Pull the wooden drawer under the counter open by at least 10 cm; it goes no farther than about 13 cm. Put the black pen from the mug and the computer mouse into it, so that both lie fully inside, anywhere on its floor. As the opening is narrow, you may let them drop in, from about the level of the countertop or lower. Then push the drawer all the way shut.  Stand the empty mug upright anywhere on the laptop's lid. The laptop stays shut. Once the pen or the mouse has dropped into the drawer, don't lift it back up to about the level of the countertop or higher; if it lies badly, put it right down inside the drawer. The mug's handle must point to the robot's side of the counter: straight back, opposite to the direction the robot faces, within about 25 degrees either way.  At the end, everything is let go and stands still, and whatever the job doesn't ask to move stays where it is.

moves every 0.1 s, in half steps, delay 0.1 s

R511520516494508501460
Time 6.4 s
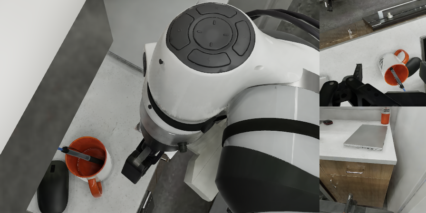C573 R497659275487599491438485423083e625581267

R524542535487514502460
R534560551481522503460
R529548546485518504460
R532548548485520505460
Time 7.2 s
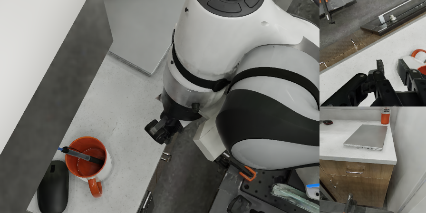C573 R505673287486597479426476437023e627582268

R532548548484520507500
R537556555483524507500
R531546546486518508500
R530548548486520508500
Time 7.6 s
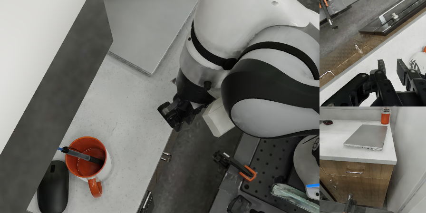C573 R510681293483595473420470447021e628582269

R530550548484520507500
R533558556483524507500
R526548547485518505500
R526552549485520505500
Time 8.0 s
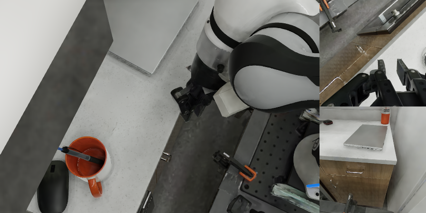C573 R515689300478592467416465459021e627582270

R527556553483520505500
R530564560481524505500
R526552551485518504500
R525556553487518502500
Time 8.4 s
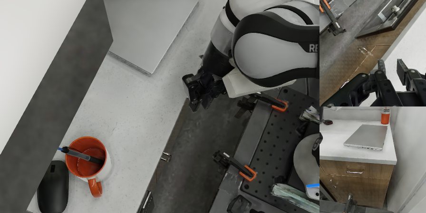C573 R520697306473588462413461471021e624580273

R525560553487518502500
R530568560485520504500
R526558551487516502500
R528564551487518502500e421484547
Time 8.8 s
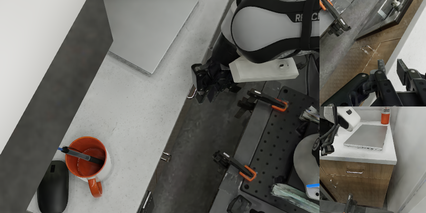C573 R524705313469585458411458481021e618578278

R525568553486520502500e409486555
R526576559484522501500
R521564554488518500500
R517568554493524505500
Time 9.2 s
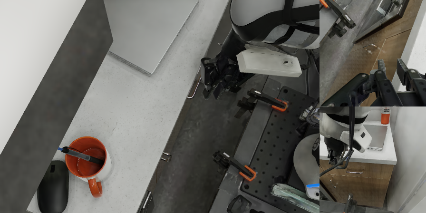C573 R528714318463581454410456494021e608576284

R513572553500532510500
R512574547507540517500
R516574539513544519500
R515578529515542519500
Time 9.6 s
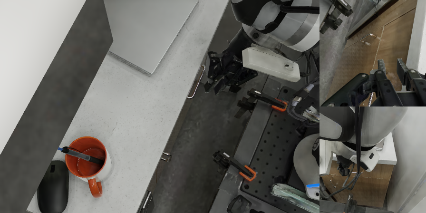C573 R530723324450577461414450510021e598576292

R513578520516538515500
R513572520514532511500
R511556518511520504500
R501546516509518506500
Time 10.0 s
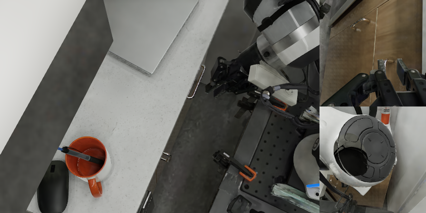C573 R531732326437574476422441523021e589577297

R491536517511520508500
R485530518512522510500
R487528516511520508500
R490522510507512505500
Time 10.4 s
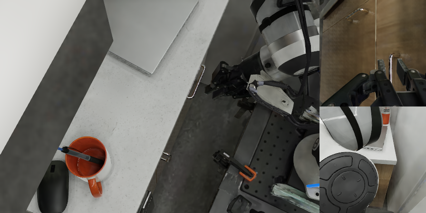C573 R531738327432572488428437529021e581579301

R489516506510512504500
R483512507514514502500
R479510504518516501500
R478510500520516499500
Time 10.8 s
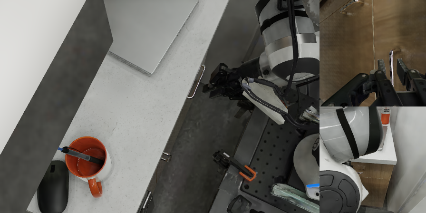C573 R529740329430571497432434531021e577581302

R486508498514512498500
R494506497510506500500
hold
R502502502
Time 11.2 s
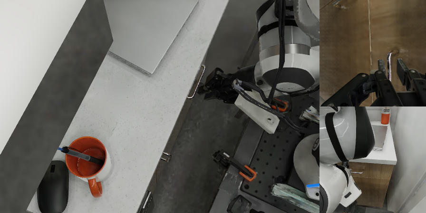C573 R527741328430571505433432530021e574581301

R502500502
hold
hold
hold
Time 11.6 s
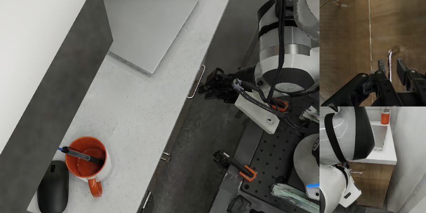C573 R527742329430571506433432530021e574581301

hold
hold
hold
R487514506
R476528512
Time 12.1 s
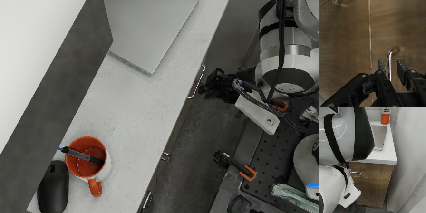C573 R527741329430571507434431530021e573582301

R465542516
R460554519
R469548517
R480536513499498494500
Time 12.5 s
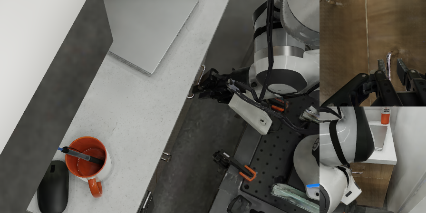C573 R523745330429570508435430530021e568584303

R488524508
R491512507
R498506502
R504504499
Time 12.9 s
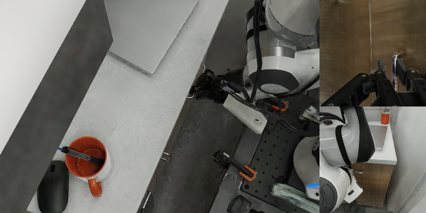C573 R522748331430571507434431530021e563587305

R511504496
R516504493
R536502480487504494500
R558502468474508487500
R579500455461510479500
R597500446454510474500
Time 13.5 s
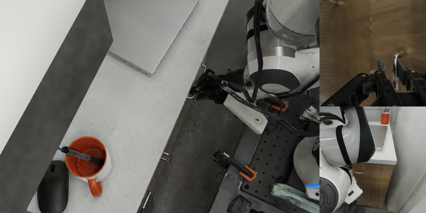C573 R523748330430572505434433534021e564587305

R608500440452512471500
R611498436453512469500
R611500436454508474500
R606500439459504481500
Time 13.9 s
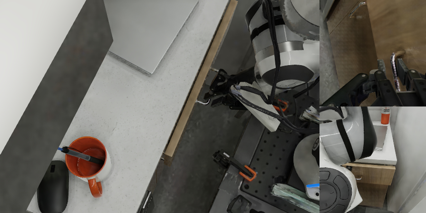C573 R533748325437578493430449550021e570584304

R595500445464502486500
R573502456473502489500
R561502462477500492500
R554502467479500494500
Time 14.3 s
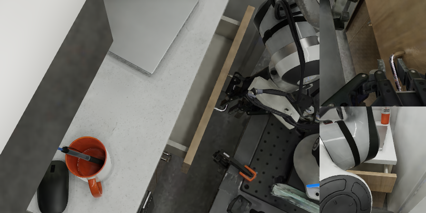C573 R543747320441579482428460557021e574582306

R550502470481500495500
R546502471483500495500
R543502473483500495500
R541502473483500495500
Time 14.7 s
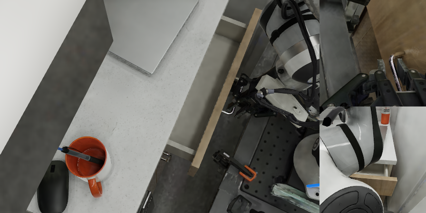C573 R547747318442578476428464559021e576582307

R541502475482500497500
R541504475484500497500
R536504478487500496500
R532504479489500496500
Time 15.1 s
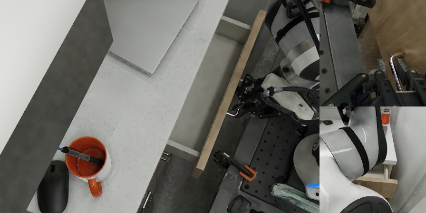C573 R549747317442577473428466560021e577583308

R527504482491500494500
R523504484491500494500
R523504484493500495500
R523504484493500495500
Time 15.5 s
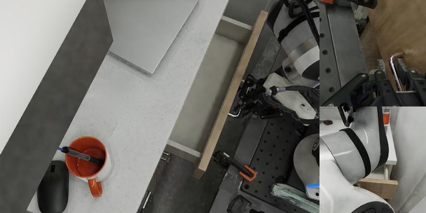C573 R551747316442576472428467561021e577583309

R521504485493500495500
R519504485495500495500
R519504487495500495500
R517506487495498495500
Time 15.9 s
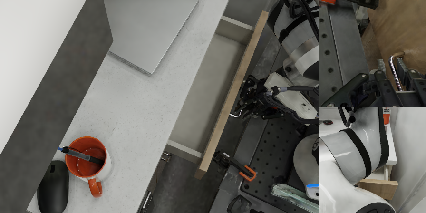C573 R551747316442576471428468561021e577583309

R507494493486490502508
R498484500474484508508
R502468502474474510506
R507454516482470509500
R517422521493462503500
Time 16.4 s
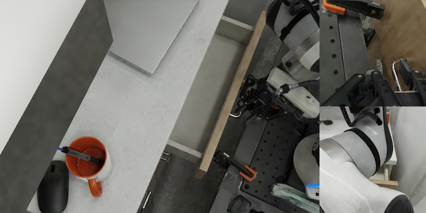C573 R551745314443571460424471558029e577583311

R520388524502458498500
R492364521511458496500
R461350516517460497500
R425372499521470498500
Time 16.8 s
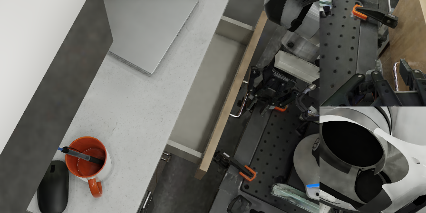C573 R557733316460571443409477535029e590579303

R410402482521478496500
R404430471518482491500
R431458474514486490500
R433468478516484491500
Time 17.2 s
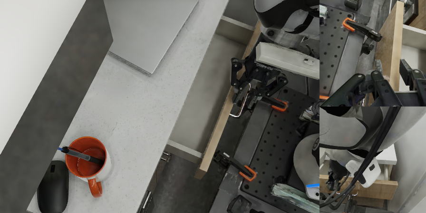C573 R545719314469576443405477521029e607576288

R430470484517482493500
R425468487517482495500
R413462485520474503500
R407458484522468512500
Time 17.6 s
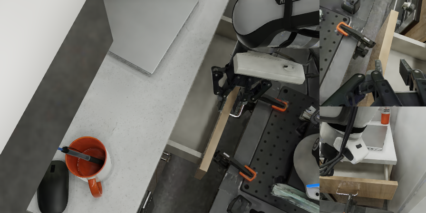C573 R536716310477581445403479510029e608576285

R426466491518476511500
R423464489520474516500
R417460486519470520500
R431466488515474519500
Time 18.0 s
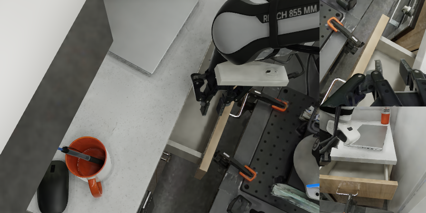C573 R526712307482585450403475493029e607576284

R422462484517470521500
R416460481518466523500
R404456477522460526500
R397452474524456526500
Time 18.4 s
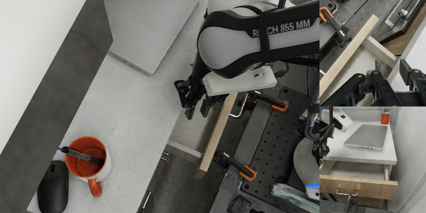C573 R517708304483587454408469475029e606576284

R395452474523454528500
R395454474524454526500
R397458476524452526500
R397460476524452524500
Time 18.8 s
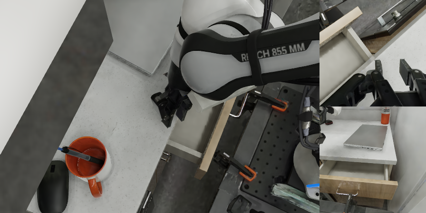C573 R504702299482590460421462452029e605576284

R396462478524452524500
R394462480524452524500
R394462480526452525500
R394462480526452523500
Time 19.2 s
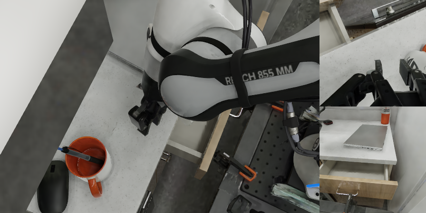C573 R491697295480591465439460431029e601575284

R394462478526450523500
R392462477526450525500
R390460477526450525500
R390460477526452525500
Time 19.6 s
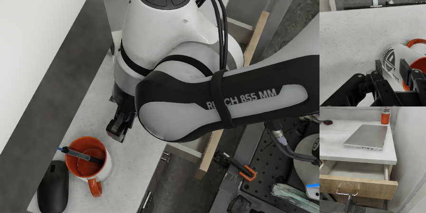C573 R479692291478593471462464415029e595575284

R418470484519464518500
R422472484517468517500
R427472487515468517500
R427470487517470517500
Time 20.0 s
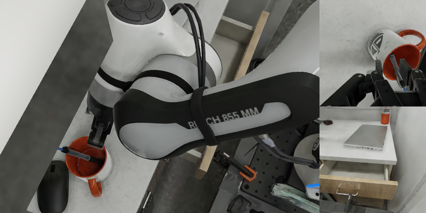C573 R468688288475593474481469407029e590576283

R441474490514478515500
R445476488512480512500
R451478489510482512500
R453478492510482512500
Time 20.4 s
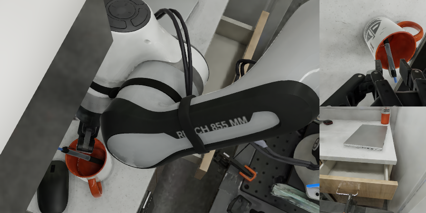C573 R462686286473593476493473404029e587576283

R455478492510484510500
R457480492510486510500
R459480491508486510500
R459480491508486510500
